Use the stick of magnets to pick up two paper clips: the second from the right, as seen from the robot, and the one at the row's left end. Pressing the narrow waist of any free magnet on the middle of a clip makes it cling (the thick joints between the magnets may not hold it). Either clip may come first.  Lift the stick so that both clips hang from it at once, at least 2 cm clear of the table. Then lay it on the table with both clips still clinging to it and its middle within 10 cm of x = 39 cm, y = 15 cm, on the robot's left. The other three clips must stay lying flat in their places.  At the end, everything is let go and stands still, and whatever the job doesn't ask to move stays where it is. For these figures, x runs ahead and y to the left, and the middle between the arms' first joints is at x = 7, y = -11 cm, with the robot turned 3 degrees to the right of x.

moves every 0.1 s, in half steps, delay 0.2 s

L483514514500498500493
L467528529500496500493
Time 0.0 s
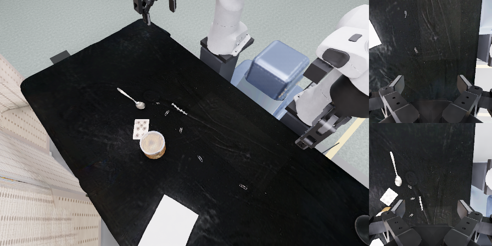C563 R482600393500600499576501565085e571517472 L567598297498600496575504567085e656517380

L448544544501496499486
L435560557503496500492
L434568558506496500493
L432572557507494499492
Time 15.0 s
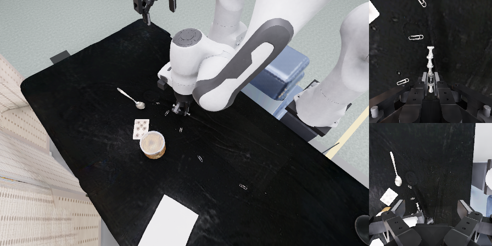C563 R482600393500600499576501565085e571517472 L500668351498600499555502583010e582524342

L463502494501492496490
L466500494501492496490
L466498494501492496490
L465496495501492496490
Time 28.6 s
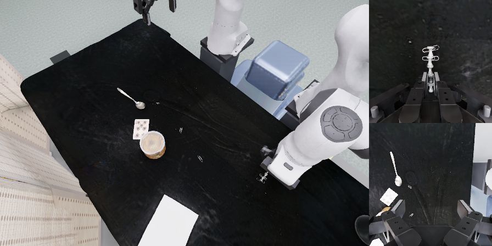C563 R482600393500600499576501565085e571517472 L572667295500600501427499568010e615511340

L534484518
L528484515
L522484515
L518484513
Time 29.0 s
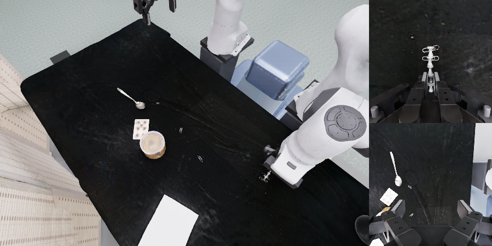C563 R482600393500600499576501565085e571517472 L575667296501600501427499568010e616510341

L517484512
L515484510
L515484510
L514484509
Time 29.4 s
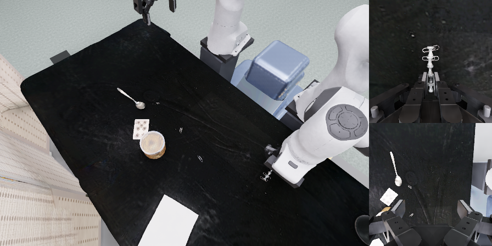C563 R482600393500600499576501565085e571517472 L575667297501600501427500569010e617510342

L507486507
L501488504
L499494501
hold
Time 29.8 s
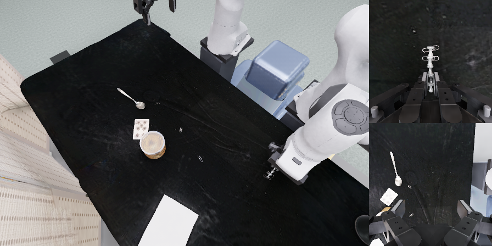C563 R482600393500600499576501565085e571517472 L577665298500600500428500570010e620509344

L499504499
L499506499
L499506499
L499506499
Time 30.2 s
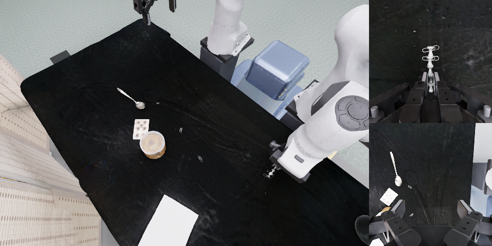C563 R482600393500600499576501565085e571517472 L577664298499600499428500569010e621509345

L499506499
L499506499
L499506499
L499506499
L497504497
L496502496
L494500494
L496500496
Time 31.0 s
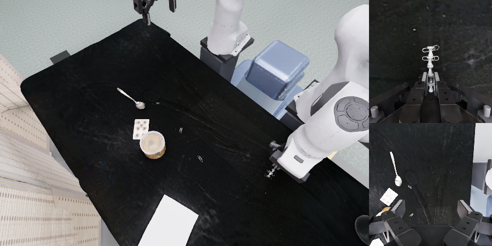C563 R482600393500600499576501565085e571517472 L578665298500600500428500569010e621509344

hold
hold
hold
hold
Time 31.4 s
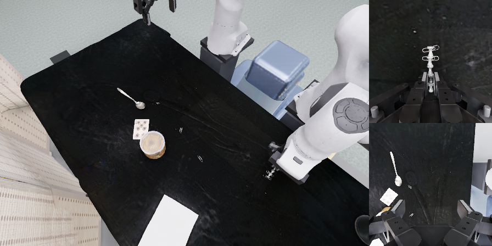C563 R482600393500600499576501565085e571517472 L577665297500600500428500569010e620509344

hold
L499508501
L499518501
L499530501
L497540500
L496544499
L496546499
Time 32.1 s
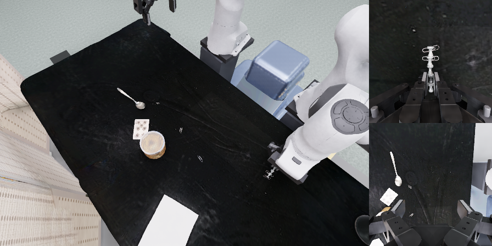C563 R482600393500600499576501565085e571517472 L577667298500600500428500569010e617510341

L494538497
L494532497
L496522496
L496514496
